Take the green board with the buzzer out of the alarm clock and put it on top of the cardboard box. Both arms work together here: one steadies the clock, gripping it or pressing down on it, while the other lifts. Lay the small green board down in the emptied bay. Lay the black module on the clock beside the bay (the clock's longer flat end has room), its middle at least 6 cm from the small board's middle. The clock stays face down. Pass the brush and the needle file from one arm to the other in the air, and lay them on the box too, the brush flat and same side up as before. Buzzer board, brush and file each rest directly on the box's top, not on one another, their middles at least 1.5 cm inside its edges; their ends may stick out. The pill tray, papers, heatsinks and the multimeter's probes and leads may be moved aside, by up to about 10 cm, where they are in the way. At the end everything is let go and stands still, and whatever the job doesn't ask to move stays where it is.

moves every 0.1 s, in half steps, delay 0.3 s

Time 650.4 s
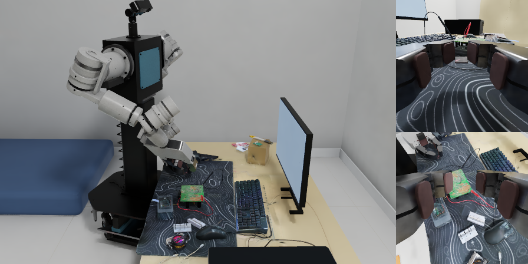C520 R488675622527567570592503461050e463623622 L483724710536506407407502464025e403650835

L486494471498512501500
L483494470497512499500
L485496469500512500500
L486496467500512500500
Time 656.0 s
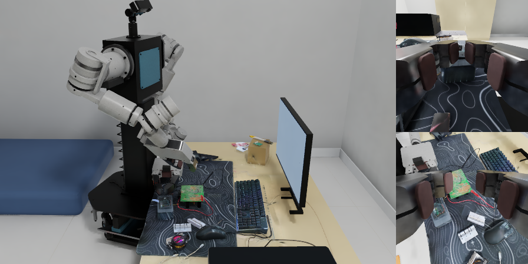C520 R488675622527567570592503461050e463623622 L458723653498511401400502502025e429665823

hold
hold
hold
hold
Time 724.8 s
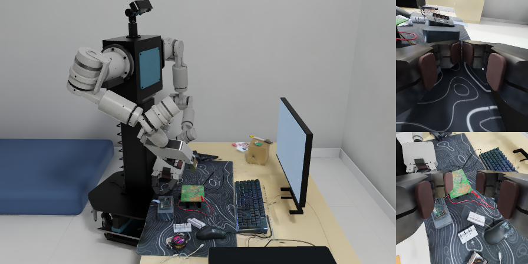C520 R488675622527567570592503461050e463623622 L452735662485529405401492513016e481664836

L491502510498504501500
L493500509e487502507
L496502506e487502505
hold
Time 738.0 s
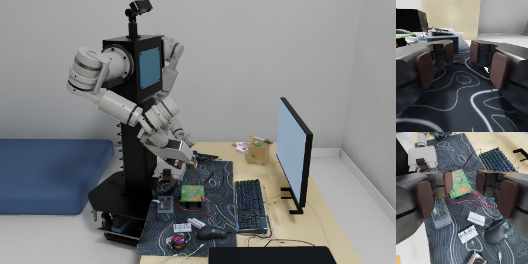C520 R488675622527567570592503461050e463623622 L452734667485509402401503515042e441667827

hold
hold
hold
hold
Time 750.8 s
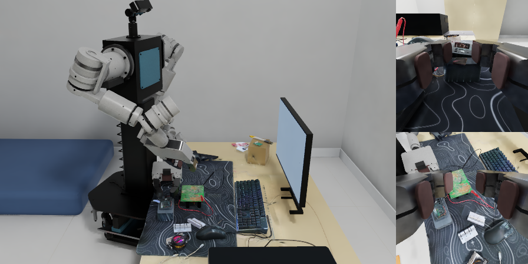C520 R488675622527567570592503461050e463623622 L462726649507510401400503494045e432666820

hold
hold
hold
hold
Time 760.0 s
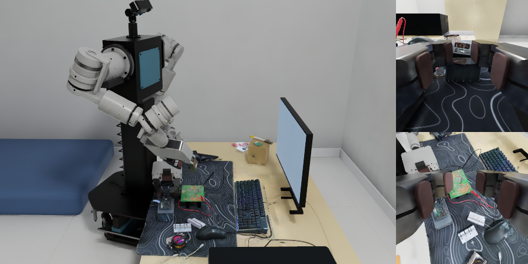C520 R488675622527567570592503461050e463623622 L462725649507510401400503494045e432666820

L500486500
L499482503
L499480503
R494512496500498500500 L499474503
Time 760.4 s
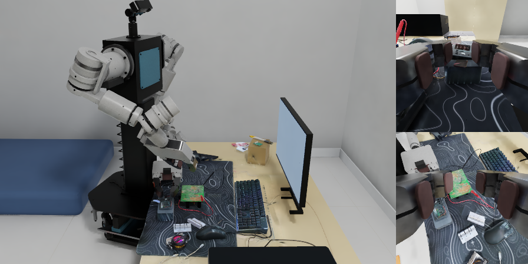C520 R488675622527567570592503461050e463623622 L462724649507510401400503493045e433666822

R487524492498494501500 L499468503
R471554485498486501512e496504489 L508452512499508498500
R460580478498480501512e492508482 L519436523500518500500
R453594474498478501515 L539430533501526497500e722492577
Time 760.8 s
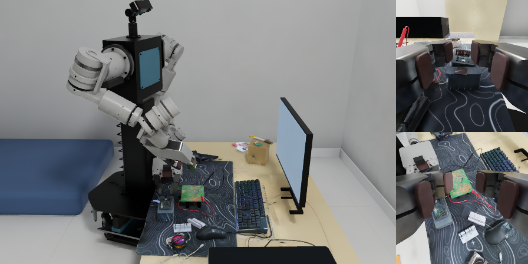C520 R487677622526567570593504463050e463624621 L463719649507510401400503493045e437666827

R447604470496476501510 L550430540502532495500
R443610469497474503514 L572426536501526496500
R442610467499472503510e475524464 L587420531499520496500e640446525
R447600470498476501511e482514468 L591418525497514497500
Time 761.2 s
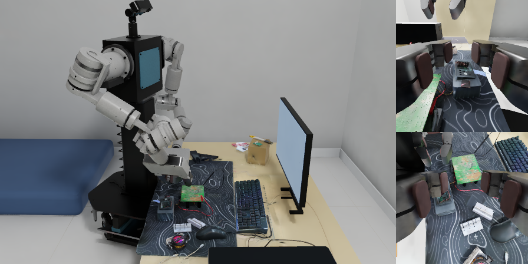C520 R478694617515568571597502477071e459628617 L467706654493511401400501507046e465666839

R456586477498480501508 L595418522497510497500
R467562484498486501506 L589424520497508499500
R477538489499490503500 L582428518497508499500
R489518493 L557450512497506499500
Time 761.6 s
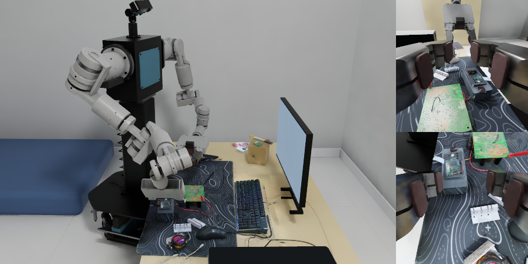C520 R468716610502570571600502495090e454634611 L483690660479510403402503521045e495656845

R497504497 L538470506e509494497
Re508492499 L516488503e497502497
Re506492500 L506496500
R503498501
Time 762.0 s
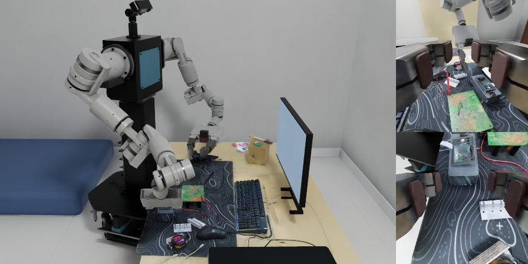C520 R464723608497571571600503501095e451636608 L498677663474508404404504526046e506649846

hold
hold
hold
hold
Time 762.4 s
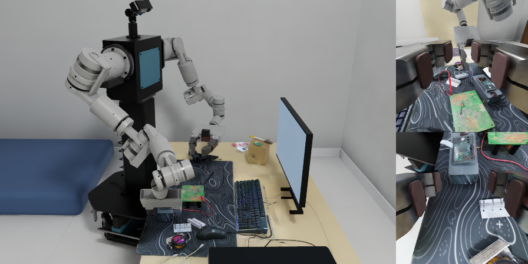C520 R464723608497571571600503501095e452635608 L499676663475508404403504526045e505649846

hold
hold
hold
hold
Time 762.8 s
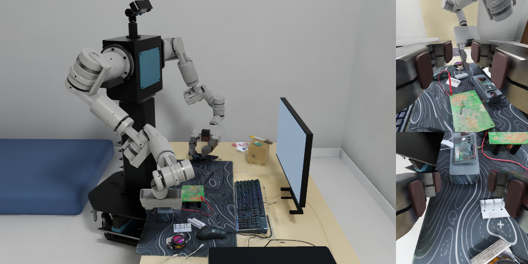C520 R464723608496571570600504501095e452635608 L499676663475508404403504526046e505649846

hold
hold
hold
hold
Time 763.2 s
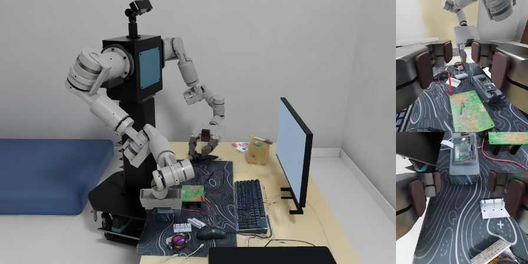C520 R464723608496571571600504502095e452635608 L499676663474508404403504526045e505649846

hold
hold
hold
hold
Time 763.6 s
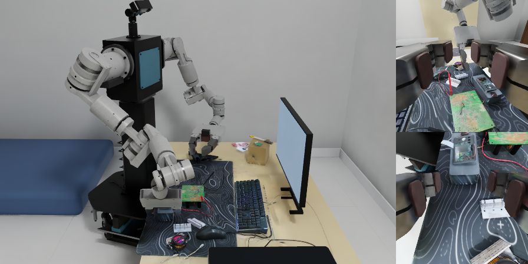C520 R464723608496571571600504502095e452635608 L499676663474508404403504526045e505649846

hold
hold
hold
hold
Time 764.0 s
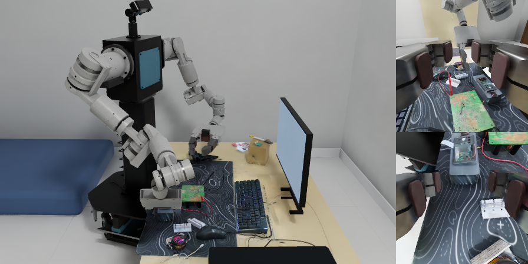C520 R464723608496571571600504502095e452635608 L499676663474508404403504526045e505649846

hold
hold
hold
hold
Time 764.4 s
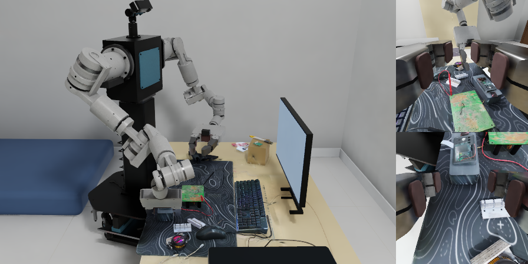C520 R464723608496571571600504502095e452635608 L499676663474508404403504526045e505649846

hold
hold
hold
hold
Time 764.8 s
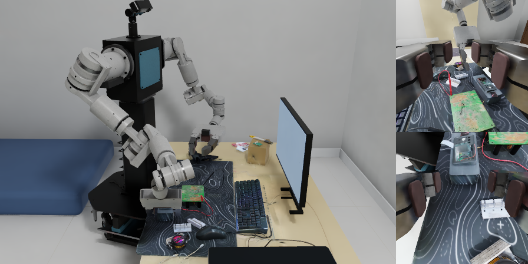C520 R464723608496571571600504502095e452635608 L499676663474508404403504526046e505649846

hold
hold
hold
hold
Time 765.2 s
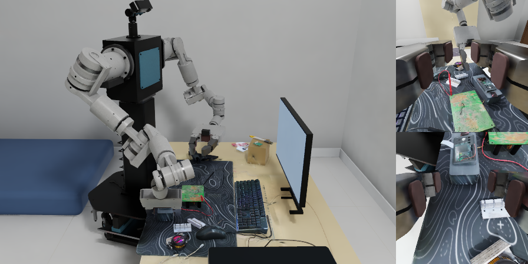C520 R464723608496571571600504502095e452635608 L499676663474508404403504526045e505649846

hold
hold
hold
hold
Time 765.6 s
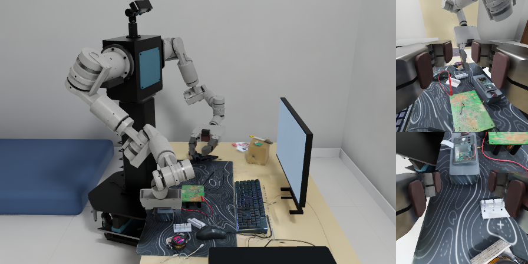C520 R464723608496571571600504502095e452635608 L499676663474508404403504526046e505649846

hold
hold
hold
hold
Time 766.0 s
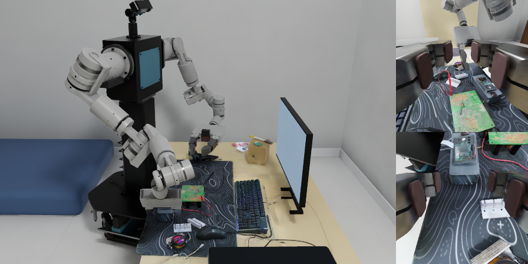C520 R464723608496571571600504502095e452635608 L499676663474508404403504526045e505649846

hold
hold
hold
hold
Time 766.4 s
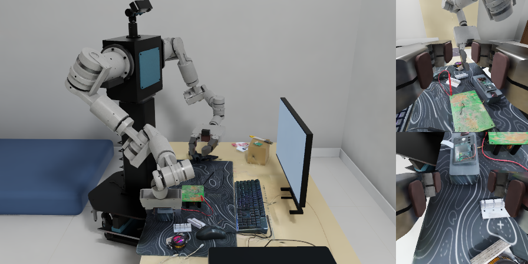C520 R464723608496571571600504502095e452635608 L499676663475508404403504526046e505649846

hold
hold
hold
hold
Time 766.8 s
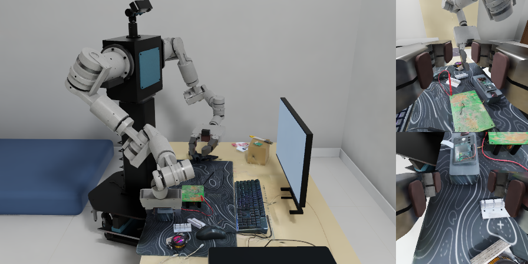C520 R464723608496571571600504502095e452635608 L499676663475508404403504526045e505649846

hold
hold
hold
hold
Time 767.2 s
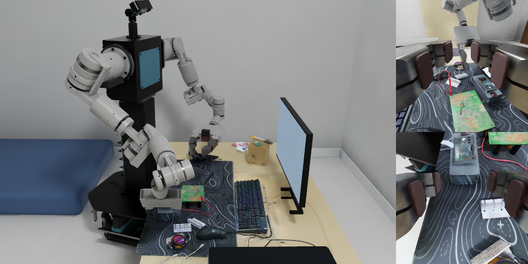C520 R464723608496571571600504502095e452635608 L499676663475508404403504526045e505649846

hold
hold
hold
hold
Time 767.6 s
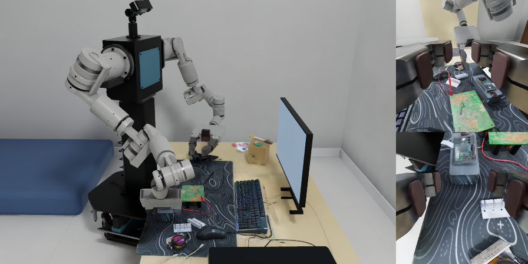C520 R464723608496571571600504502095e452635608 L499676663474508404403504526045e505649846

hold
hold
hold
hold
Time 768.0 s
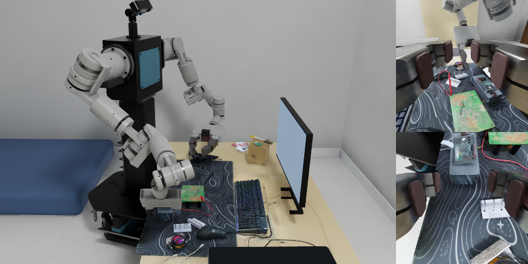C520 R464723608496571571600504502095e452635608 L499676663474508404403504526045e505649846

hold
hold
hold
hold
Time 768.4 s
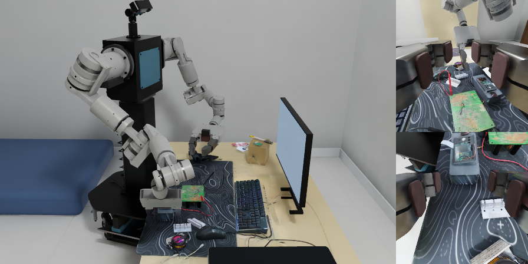C520 R464723608496571571600504502095e452635608 L499676663475508404403504526045e505649846

hold
hold
hold
hold
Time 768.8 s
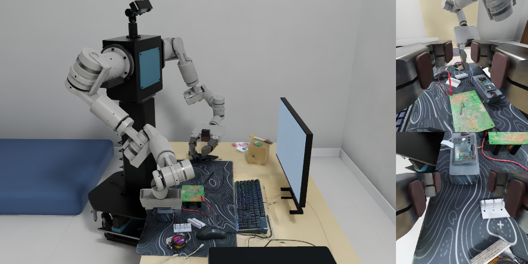C520 R464723608496571571600504502095e452635608 L499676663475508404403504526045e505649846

hold
R501508510
R500516519500498500500
R499524528502496499495
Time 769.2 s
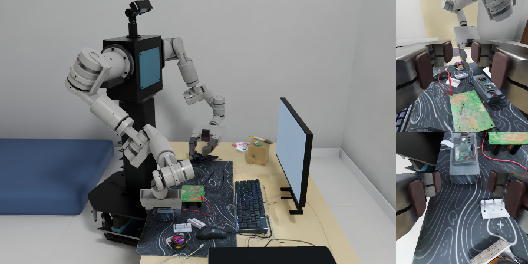C520 R464723608496571571600504502095e452635608 L499676663475508404403504526046e505649846

R499528532502496499495
R496526531
R496520525
R498518520500500500495
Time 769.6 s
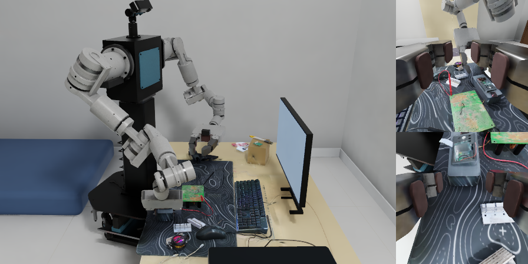C520 R464727612495571571600503503089e451637611 L499676663475508404403504526045e505649846

R498518520500500500495
R498514518e504498518
R498514518e504498518
R501506510500500500494
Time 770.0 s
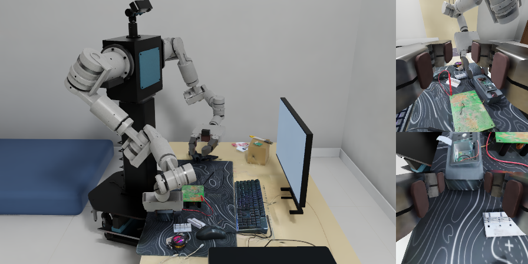C520 R463731616495571571600503504084e450638615 L499676663475508404403504526046e505649846

R501502502500500500495
hold
hold
R500500500500500500493
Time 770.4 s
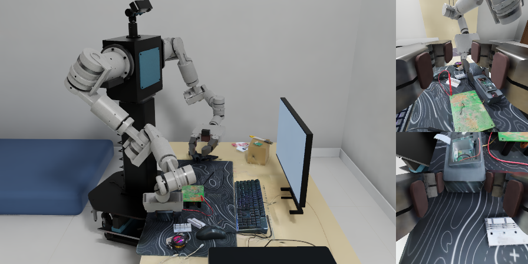C520 R463733619495570571600503504081e451638617 L499676663475508404403504526045e505649846

R500498500500500500494
hold
hold
R500500500500500500494
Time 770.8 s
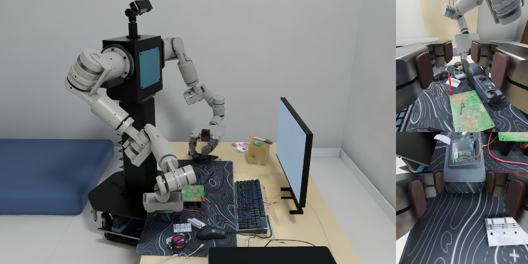C520 R463733619495570571600503504075e451638617 L499676663474508404403504526046e505649846

hold
R500500500500500500507
hold
hold
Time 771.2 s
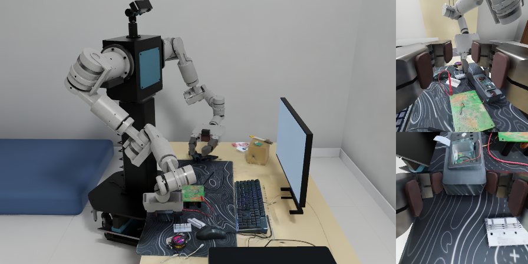C520 R463733619495570571600503504069e451638617 L499676663474508404403504526045e505649846

R500500500500500500505
hold
hold
hold
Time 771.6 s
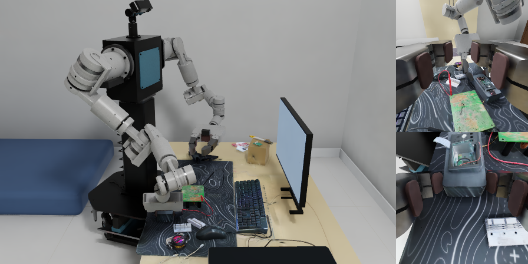C520 R463733619495570571600503504071e451638617 L499676663474508404403504526045e505649846

hold
R499500498500500500505
hold
hold
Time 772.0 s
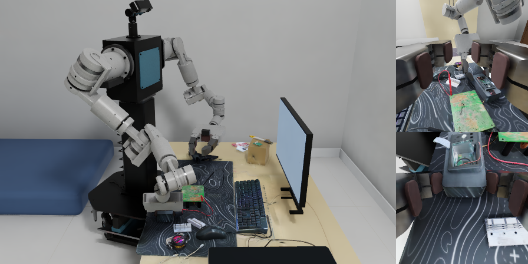C520 R463733619495570571600503504070e451638617 L499676663474508404403504526045e505649846

hold
hold
hold
hold
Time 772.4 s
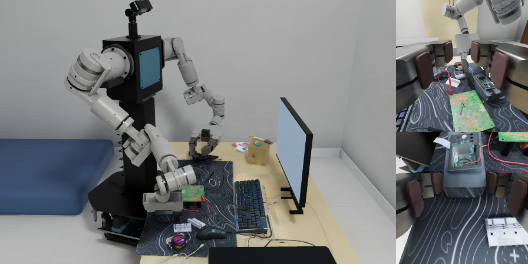C520 R463733619495570571600503504071e451638617 L499676663474508404403504526045e505649846

hold
hold
hold
hold
